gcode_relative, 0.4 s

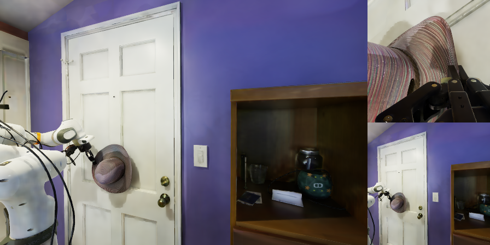R 416 439 -388, 43 -7 -90, 37 92 11, 4. Camera -148 -711 -84, 83 56 -2, 56 -83 -1

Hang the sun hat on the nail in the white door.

G91 G1 X0.0 Y0.0 Z0.0 A0.0 B0.0 C0.0 S2.7
